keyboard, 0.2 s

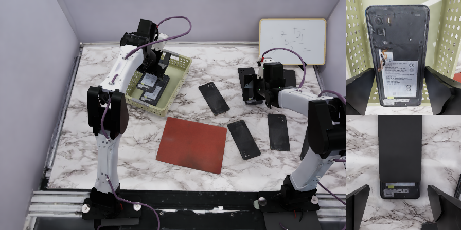R 323 888 597, -4 71 71, 100 -1 7, 92. L -102 808 645, 18 89 42, 92 0 -39, 75. Camera 940, -2 87 49, 100 2 0

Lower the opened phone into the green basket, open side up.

R> f8 L> f21 s1 x14
